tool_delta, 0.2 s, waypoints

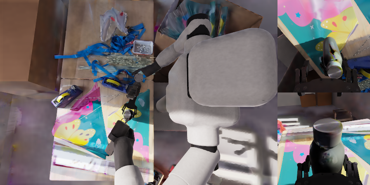R -68 968 11, -29 16 -95, -96 0 29, 67. L -79 848 -63, 0 100 1, -85 0 53, 72. Camera 1126, 0 99 17, 100 0 0

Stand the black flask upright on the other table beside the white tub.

R551510460494501500459 L516492488500500488501
